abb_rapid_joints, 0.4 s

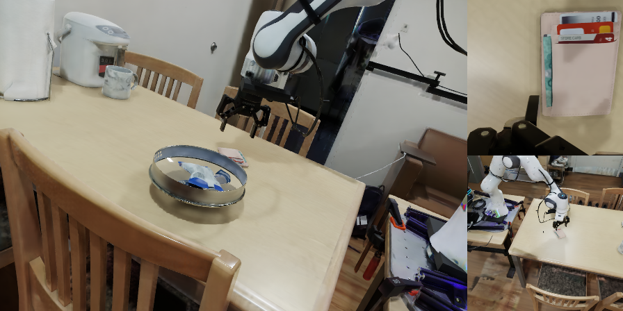R joints -1 33 -9 -114 11 148 34, 602 -114 74, 3 1 -100, 78 63 3, 90. Camera 295 729 363, 31 -88 -37, -87 -42 27
MoveAbsJ [-1.2,32.8,-9.5,-114.4,10.9,148.1,33.8], vmax, fine, tool0;
g_MoveTo 90.0;

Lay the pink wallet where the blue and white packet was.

MoveAbsJ [1.9,22.5,-12.8,-119.5,7.4,141.3,35.6], vmax, fine, tool0;
